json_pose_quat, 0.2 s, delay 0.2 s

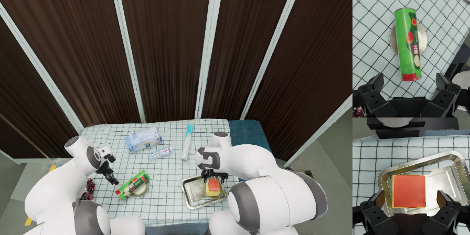R 265 -221 119, -35 3 -94, 7 100 1, 85. L 295 325 185, -11 -32 -94, -80 -53 27, 85. Camera -114 8 1139, 65 -3 -76, -6 -100 0
{"right": {"position": [0.265, -0.221, 0.119], "rotation": [0.180, -0.035, -0.983, -0.010], "gripper": 0.085}, "left": {"position": [0.295, 0.325, 0.185], "rotation": [0.169, 0.875, -0.453, 0.023], "gripper": 0.085}}

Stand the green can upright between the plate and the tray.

{"right": {"position": [0.278, -0.230, 0.183], "rotation": [0.176, -0.034, -0.984, -0.009]}, "left": {"position": [0.287, 0.320, 0.128], "rotation": [0.199, 0.894, -0.401, 0.020]}}
